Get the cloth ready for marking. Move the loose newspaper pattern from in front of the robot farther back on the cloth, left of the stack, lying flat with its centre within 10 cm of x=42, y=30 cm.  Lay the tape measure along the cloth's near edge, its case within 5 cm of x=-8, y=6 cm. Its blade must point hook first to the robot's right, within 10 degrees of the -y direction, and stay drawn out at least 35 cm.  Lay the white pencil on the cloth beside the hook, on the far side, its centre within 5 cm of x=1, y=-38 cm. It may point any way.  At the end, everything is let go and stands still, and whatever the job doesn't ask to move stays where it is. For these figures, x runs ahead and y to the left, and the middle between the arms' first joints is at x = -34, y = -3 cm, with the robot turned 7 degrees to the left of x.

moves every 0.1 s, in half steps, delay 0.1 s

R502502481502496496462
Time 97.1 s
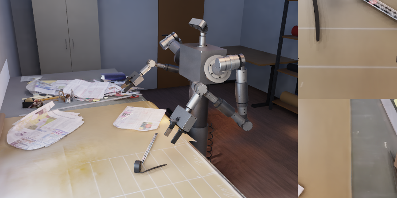C520 R450678799425562475467499594078e587657844 L524677588446582481467501594078e633672620

R505506462503492493462 L502504505
R508508428508484484482 L502504505
R511512403512476475500 L500502504
R512510388516468468500
R512510384521462466500
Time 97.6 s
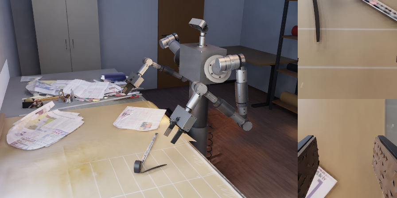C520 R454682779446578469451500587041e564667837 L524677588446582481467501594078e633672620

R509506382526460466500
R510506383529460463500
R509506385531462468500
R509504382531462473500
R509516386528466478500
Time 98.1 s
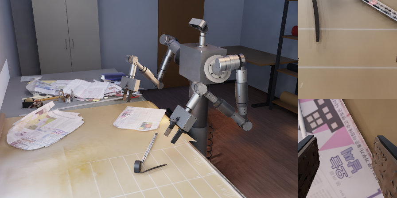C520 R459686751482596479425501566041e521674817 L524677588446582481467501594078e633672620

R510526389526472484500
R507548421516484490500
R502562450505496498500
R499554479
R497538496
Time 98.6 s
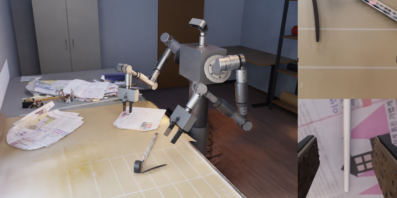C520 R463700729496600492415501552041e509669800 L524677588446582481467501594078e633672620

R495518502
R495502502
R495498502
R495498502
R495498502
hold
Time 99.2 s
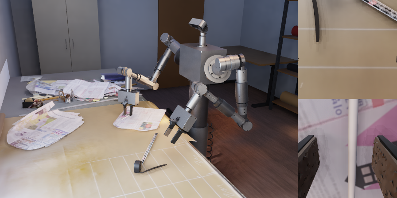C520 R462702729497600492415501553041e511670800 L524677588446582481467501594078e633672620

hold
hold
R497504501
R496506503
R499506502500502500500
R497506501
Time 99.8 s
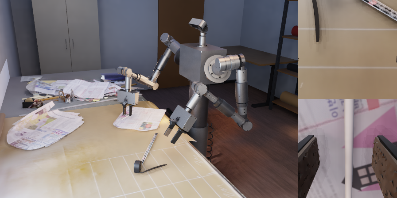C520 R462703730496600492415501553041e510670800 L524677588446582481467501594078e633672620

R497506501
R499506502
R500506500
R500506500
R500508500
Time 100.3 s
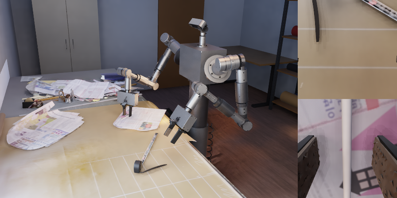C520 R461704730496600492415501553041e511670801 L524677588446582481467501594078e633672620

R500508500
R502508501
R502508501
R499506502
R499506502
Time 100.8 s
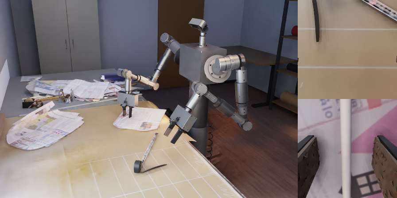C520 R461706730496600492416501554041e512671802 L524677588446582481467501594078e633672620

R500508500
R500508500
R500508500
R500500500
R500500500
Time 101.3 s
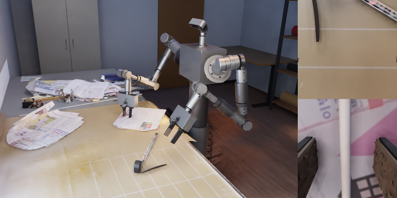C520 R461707730496600492416500554041e512671802 L524677588446582481467501594078e633672620

R500502500
R502498501
R501496503
hold
hold
R500500500500500500465 L500500500500500500484
R500498500500500500465 L500500500500500500484
R500498500500500500485 L500500500500500500495
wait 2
